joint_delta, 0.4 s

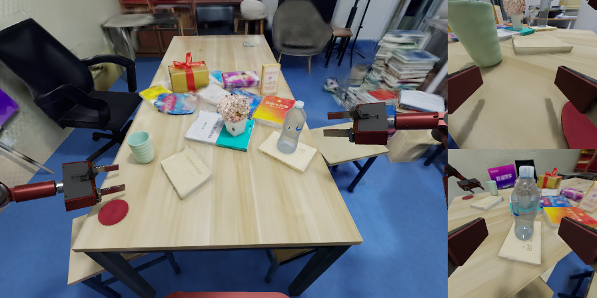R joints 145 -56 -99 -64 94 85 -57, 649 -337 182, 41 84 -36, 90 -43 0, 91. L joints -90 -62 89 -112 -84 62 55, 540 368 45, 49 -81 -33, -86 -51 -2, 92. Torso joints 431. Base. Head 0 45. Camera 97 0 614, 71 1 -70, 1 -100 -1

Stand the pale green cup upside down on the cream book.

R500500500500500500500501 L516391428576429420637499 B500500500 E500500
